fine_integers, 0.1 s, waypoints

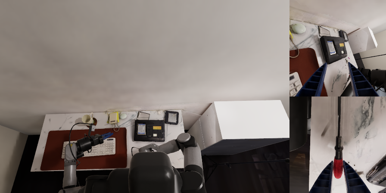R 184 -78 49, 5 -21 -98, 96 27 -1, 21. L 342 245 214, 44 -81 -38, -31 -53 79, 46. Camera 53 -17 1366, 46 0 -89, -3 -100 -2
18351,-7773,4913,17925,23650,-1996,2106,34243,24510,21445,20249,-597,6791,4592

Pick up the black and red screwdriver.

18770,-7408,5522,17955,23630,-1824,0,34227,24522,21411,20242,-611,6725,4496
